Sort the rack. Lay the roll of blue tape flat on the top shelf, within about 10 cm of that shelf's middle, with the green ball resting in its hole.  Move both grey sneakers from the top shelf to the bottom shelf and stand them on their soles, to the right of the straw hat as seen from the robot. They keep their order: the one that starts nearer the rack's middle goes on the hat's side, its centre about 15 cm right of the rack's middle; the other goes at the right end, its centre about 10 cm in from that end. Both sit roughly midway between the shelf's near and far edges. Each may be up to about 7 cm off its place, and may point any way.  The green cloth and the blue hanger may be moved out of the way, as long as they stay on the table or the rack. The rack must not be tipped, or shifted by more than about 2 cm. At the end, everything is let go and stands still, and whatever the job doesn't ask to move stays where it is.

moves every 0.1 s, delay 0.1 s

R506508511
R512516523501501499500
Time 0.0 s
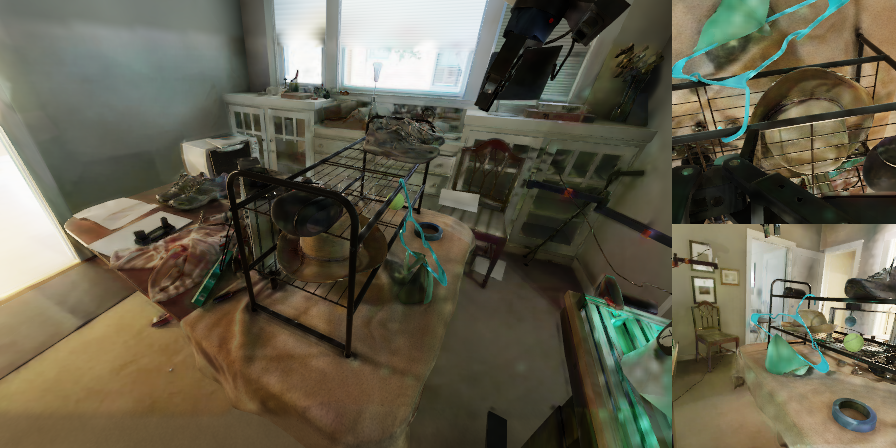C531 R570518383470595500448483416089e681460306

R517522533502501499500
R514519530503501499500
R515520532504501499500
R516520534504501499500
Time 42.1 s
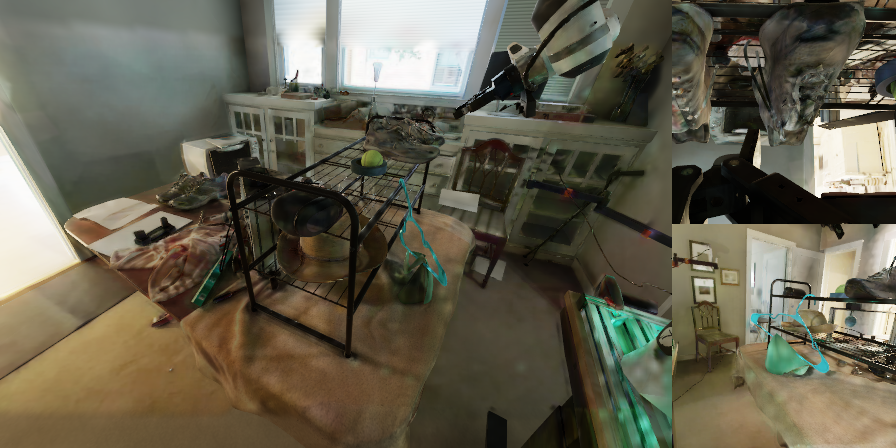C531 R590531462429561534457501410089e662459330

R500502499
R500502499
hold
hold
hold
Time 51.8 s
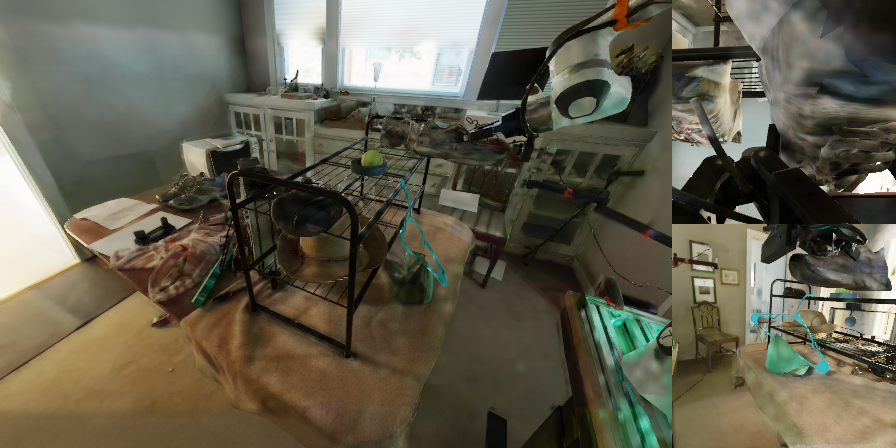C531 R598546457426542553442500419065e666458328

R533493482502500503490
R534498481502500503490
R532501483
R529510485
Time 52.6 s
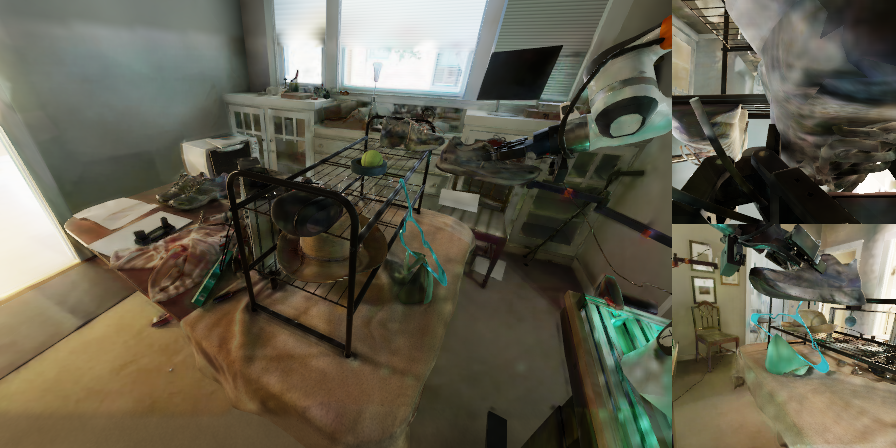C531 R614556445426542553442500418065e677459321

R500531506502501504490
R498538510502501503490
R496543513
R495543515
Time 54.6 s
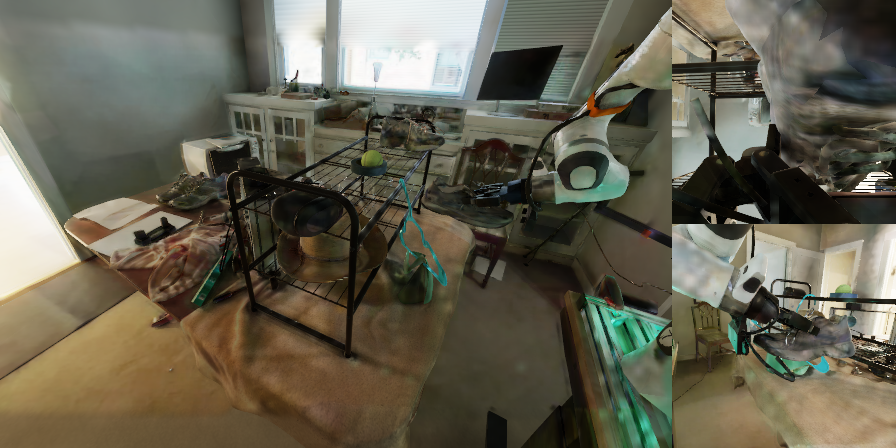C531 R607589443425539553442499419065e645464344

R500492518502501502490
R501494515
R502497511
R503499506
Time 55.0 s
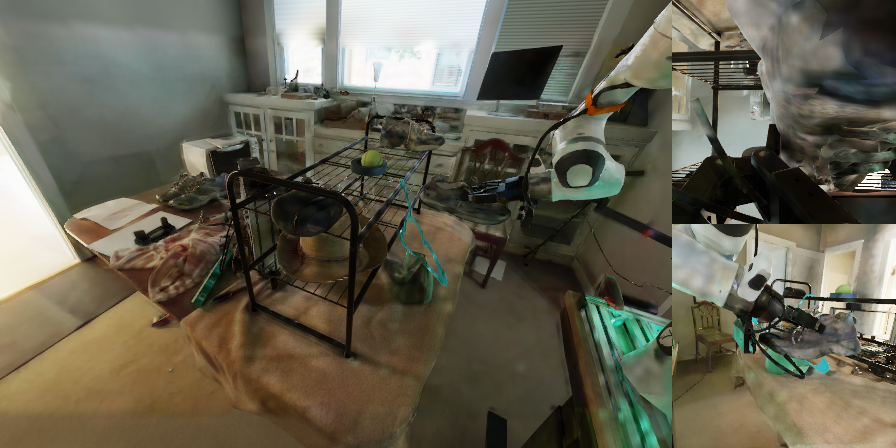C531 R607587447425537554442500419065e644465345

R503500502
hold
hold
R500499499
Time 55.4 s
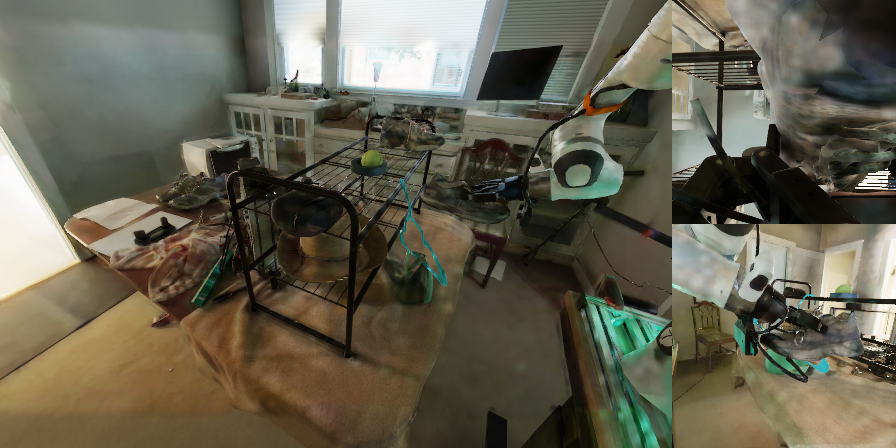C531 R607587448425537554441500419065e643465346

R499499499
R499499499
R499499499
R499499499
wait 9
R486499505
R473499512
R461500519
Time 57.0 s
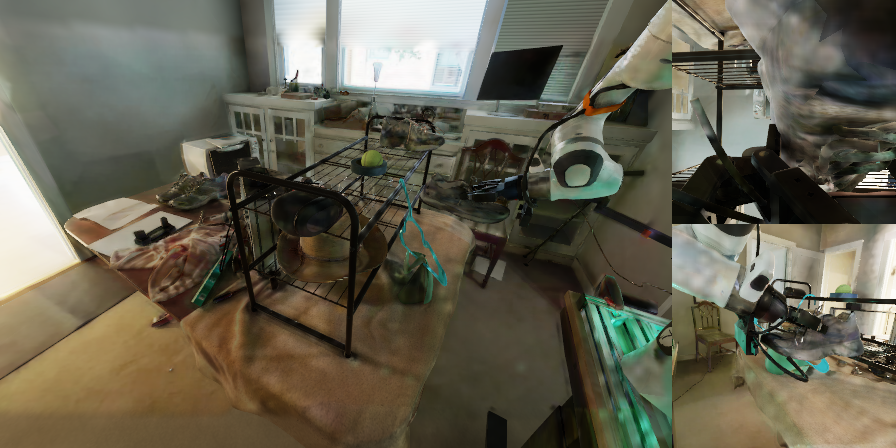C531 R606587448424536554441499419065e642465346

R468503518
R468510520499501497490
R468513523499501496490
R464514526499502496490
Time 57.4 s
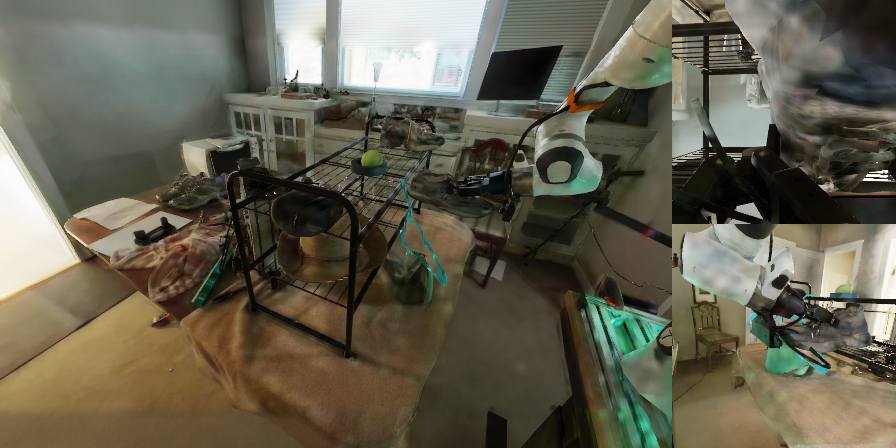C531 R595584452423533554442499418065e639466346

R471514522498501496490
R469515523498501496490
R467516524498501496490
R463515527499502496490e461523509
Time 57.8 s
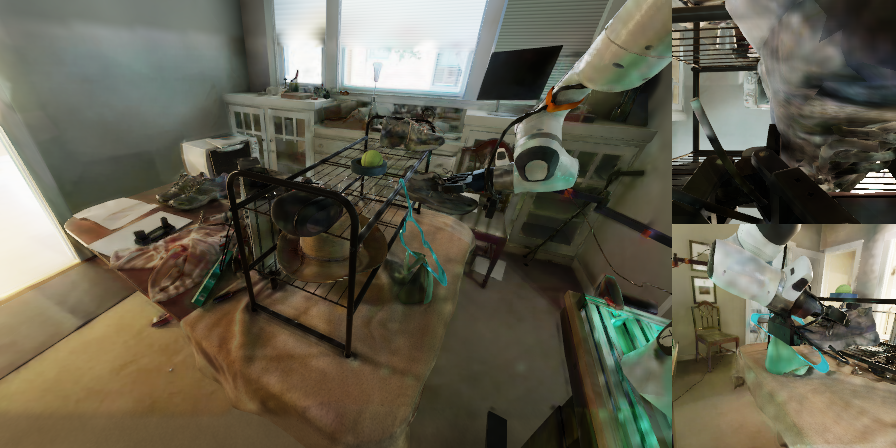C531 R584584458423534554442499418065e631470348

R471516522499502496490e465520507
R468518522499501496490
R467519524499501496490
R464519528499502496490
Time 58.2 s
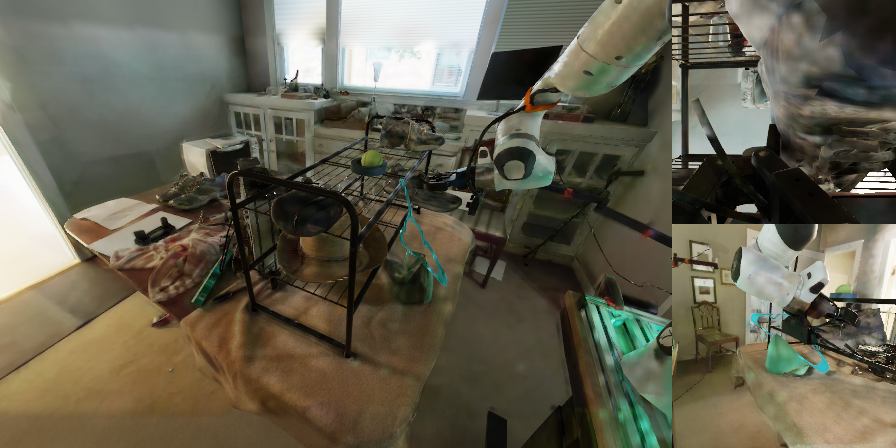C531 R574584462423533554442499418065e625474350

R472518523499502496490
R469520523499501496490
R466522524499501496490
R464522526499502496490
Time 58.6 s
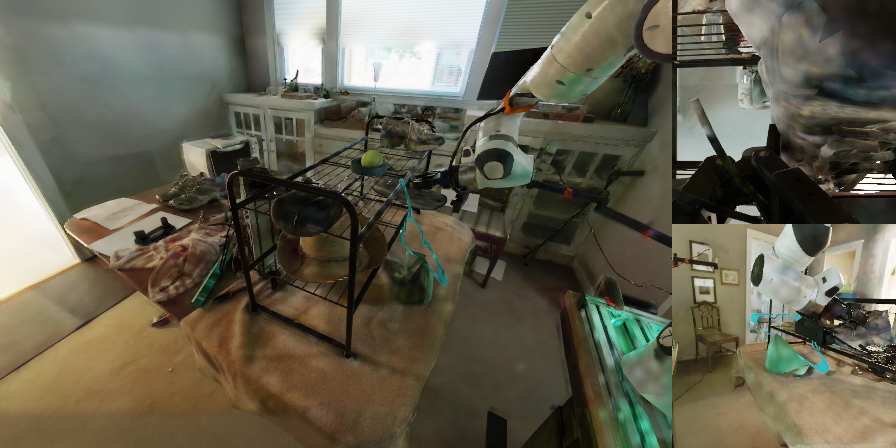C531 R564586468423533554442499418065e618479352

R470522522499502496490
R473522520499502496490
R477522518499502496490
R480521518499502496490
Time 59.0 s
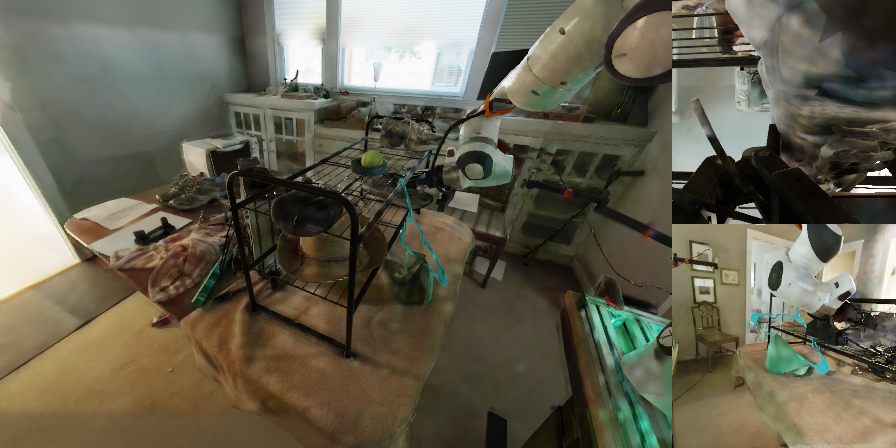C531 R555588473423534554442499418065e613484354

R482520516499502496490
R485519514499502497490
R488518512499502497490
R490518510499502497490
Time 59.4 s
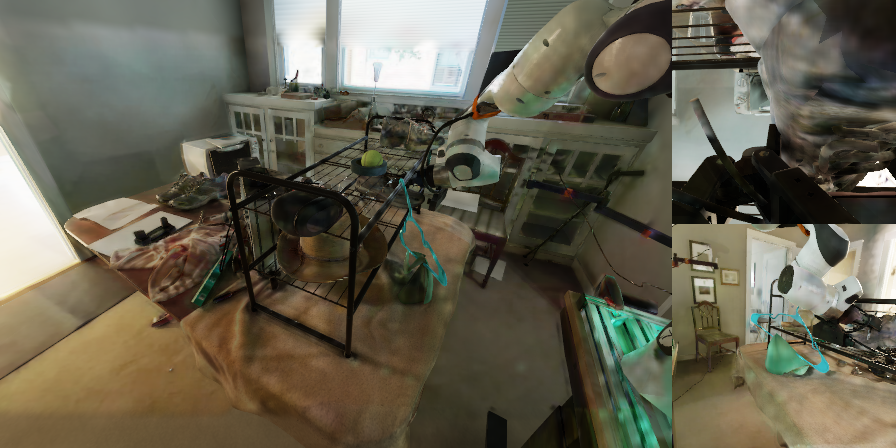C531 R550589476423534554442499418065e610488355

R492517510499502497490
R492517509499502497490
R492517509499502497490
R494516508499502497490
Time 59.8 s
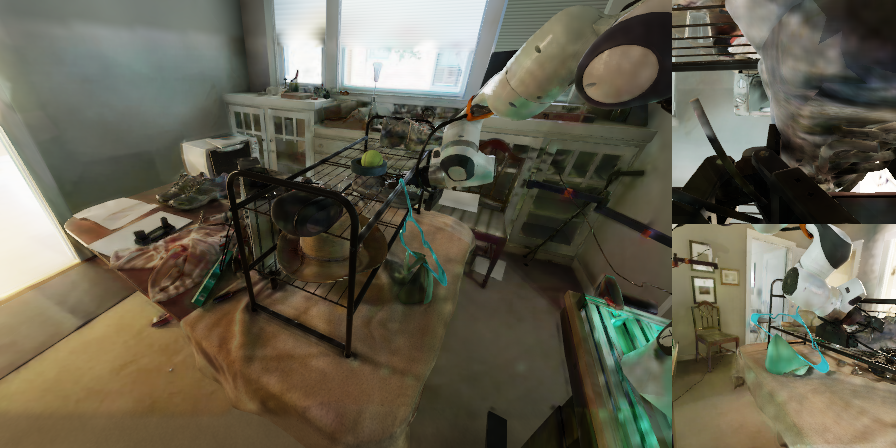C531 R547590477423535554442499418064e608490356

R496515507499502497490
R498514506499502497490
R500513505
R500512504
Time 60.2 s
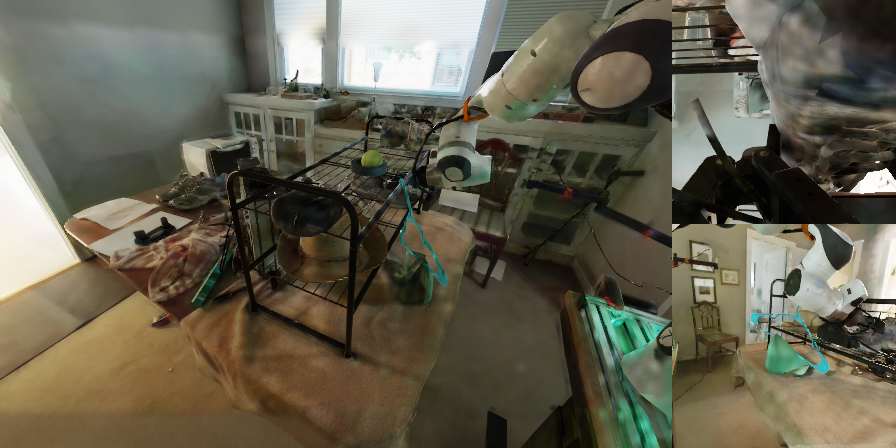C531 R546591478423535554442499418064e607491356

R500512504
R500511503
R500509502
R500506502
